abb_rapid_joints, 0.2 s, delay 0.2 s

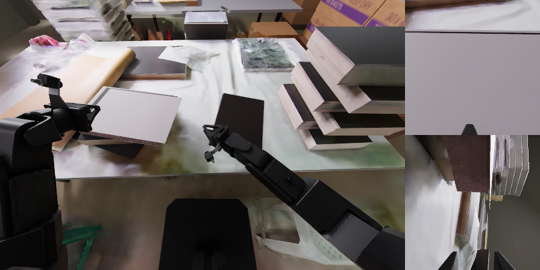R joints -10 22 44 -99 68 9 -6, 507 18 131, 64 76 -13, 9 10 99, 23. L joints -5 -31 25 119 43 -12 -63, 496 371 262, 86 -13 -50, -16 -99 -1, 0. Torso joints 40. Base. Camera 216 27 564, 52 1 -86, 1 -100 -1
T_ROB_R: MoveAbsJ [-10.4,21.6,44.3,-99.4,68.2,9.2,-5.6], vmax, fine, tool0;
T_ROB_R: g_MoveTo 23.3;
T_ROB_L: MoveAbsJ [-5.2,-30.8,25.0,119.3,43.3,-11.8,-62.9], vmax, fine, tool0;
T_ROB_L: g_MoveTo 0.0;
Set_torso [40.0];
Set_base [0.0,0.0,0.0];

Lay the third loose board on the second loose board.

T_ROB_R: MoveAbsJ [-17.6,17.8,46.9,-88.2,66.3,1.4,-18.4], vmax, fine, tool0;
T_ROB_R: g_MoveTo 23.6;
T_ROB_L: g_MoveTo 0.2;
Set_base [0.0,0.0,0.1];
